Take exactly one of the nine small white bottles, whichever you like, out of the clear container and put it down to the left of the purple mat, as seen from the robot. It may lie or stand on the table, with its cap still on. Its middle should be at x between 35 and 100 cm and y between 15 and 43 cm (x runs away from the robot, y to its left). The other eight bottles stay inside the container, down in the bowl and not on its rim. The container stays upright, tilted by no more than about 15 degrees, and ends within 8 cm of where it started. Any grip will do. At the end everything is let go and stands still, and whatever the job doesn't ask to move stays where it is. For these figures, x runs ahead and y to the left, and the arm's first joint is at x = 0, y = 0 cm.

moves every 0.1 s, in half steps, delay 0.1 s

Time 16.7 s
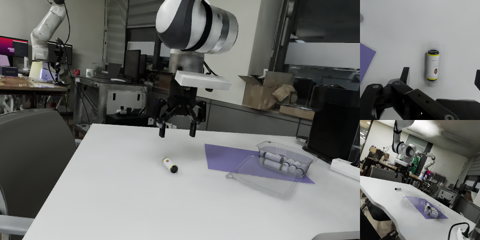C511 R503545401500600500411500455089e556410322

R498504501
R498504504
R498504504
R498504504
R498504504
R498504504
R498504504
R497504503
R497504503
R498504504
R498504504
R498504504
R497502505
R497500505
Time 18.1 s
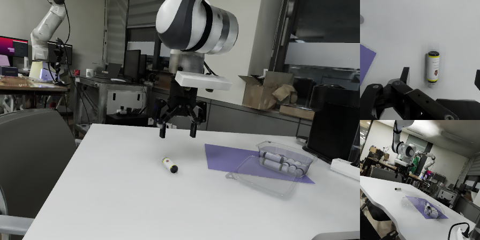C511 R503545401500600500411500455089e556410321

R497500505
hold
hold
hold
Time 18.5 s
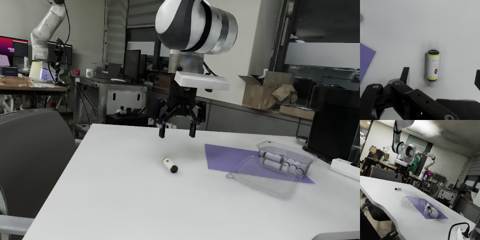C511 R503545401500600500411500455089e555410322

hold
hold
hold
hold
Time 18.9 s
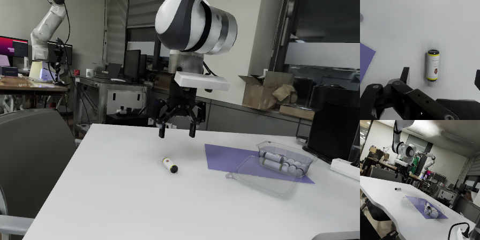C511 R503545402500600500411500455089e555410322

hold
hold
hold
hold
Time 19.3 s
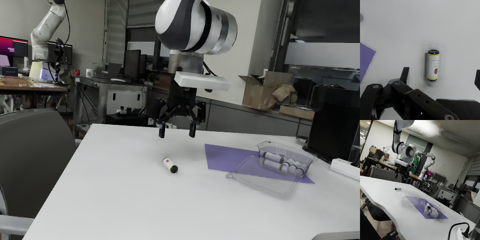C511 R503545402500600500411500455089e555410322

hold
hold
hold
hold
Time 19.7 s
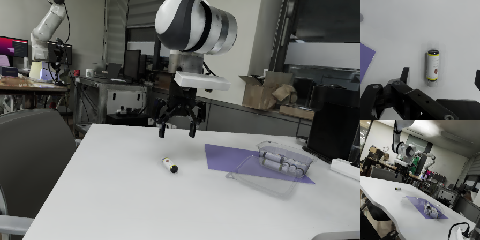C511 R503545402500600500411500455089e555410322

done
